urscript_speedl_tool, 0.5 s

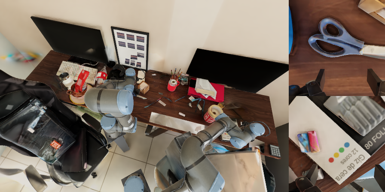R 679 1128 286, 2 99 12, 60 8 -80, 87. L -111 1140 673, -1 100 -7, 97 0 -22, 67. Camera 1194, 0 86 50, 100 0 0

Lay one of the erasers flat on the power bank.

speedl(in_tool([0.023, -0.027, -0.002, -0.12, -0.02, 0.74]), a=5) # right
rq_move(0) # right
speedl(in_tool([0.000, 0.000, 0.000, 0.00, 0.00, 0.00]), a=5) # left
rq_move(62) # left
